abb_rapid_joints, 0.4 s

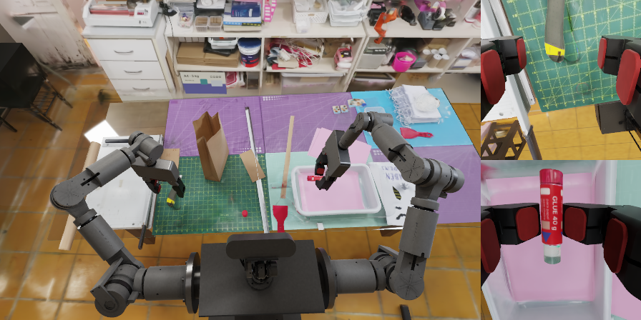R joints 28 74 104 53 -15 67 -87, 488 -341 125, 1 11 -99, 100 -9 0, 3. L joints -42 59 45 -89 -127 74 -26, 450 399 115, 0 0 -100, -25 -97 0, 106. Camera -90 37 1325, 50 1 -86, -3 -100 -2
T_ROB_R: MoveAbsJ [28.5,74.0,104.3,53.3,-15.0,67.4,-86.5], vmax, fine, tool0;
T_ROB_R: g_MoveTo 3.0;
T_ROB_L: MoveAbsJ [-42.0,58.9,45.4,-88.5,-127.0,74.5,-26.0], vmax, fine, tool0;
T_ROB_L: g_MoveTo 106.0;

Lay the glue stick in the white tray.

T_ROB_R: MoveAbsJ [29.1,61.2,102.1,51.2,-19.2,70.4,-100.8], vmax, fine, tool0;
T_ROB_R: g_MoveTo 0.5;
T_ROB_L: MoveAbsJ [-42.4,59.0,45.2,-89.6,-126.9,74.1,-26.7], vmax, fine, tool0;
T_ROB_L: g_MoveTo 105.6;
